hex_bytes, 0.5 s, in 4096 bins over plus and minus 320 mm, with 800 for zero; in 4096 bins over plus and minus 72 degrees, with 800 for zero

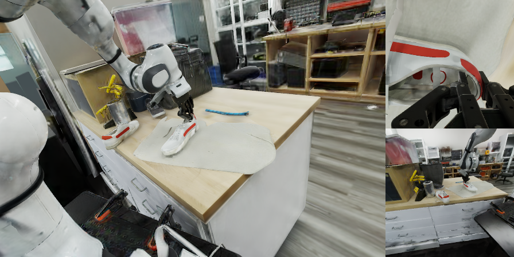R -86 369 807, 15 96 23, 35 -27 90, 19. Camera 431, -10 46 88, 98 21 0

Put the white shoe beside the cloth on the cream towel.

8038017FF8037F8806FF7
